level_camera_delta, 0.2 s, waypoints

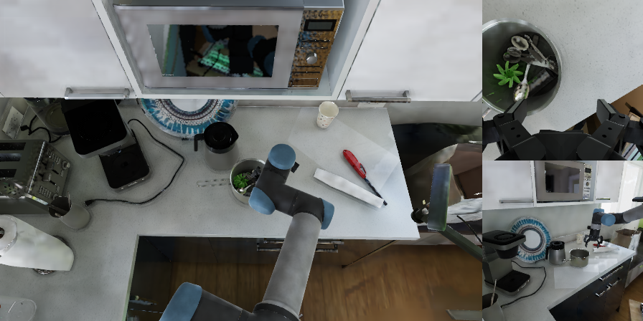R 100 1046 418, -6 100 5, 79 8 -61, 85. Camera 1220, 0 89 46, 100 0 0

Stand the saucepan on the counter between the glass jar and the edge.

R508535531500498501500
